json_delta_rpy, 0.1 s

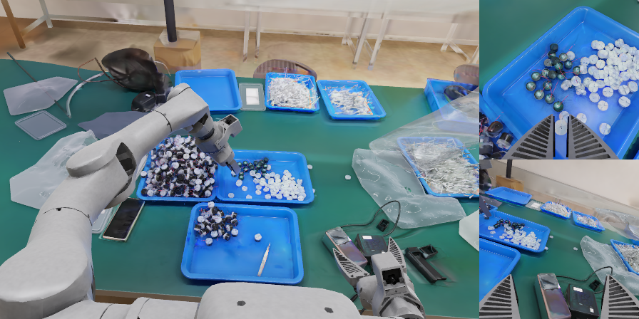R 362 -256 182, 93 0 -38, 12 -95 29, 119. L 711 70 80, 33 -34 -88, -71 -70 0, 17. Camera -109 33 852, 75 2 -66, 6 -100 4

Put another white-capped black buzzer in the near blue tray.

{"left": {"position": {"x": -11.0, "y": 0.8, "z": 9.0}, "grip": 0.07}}
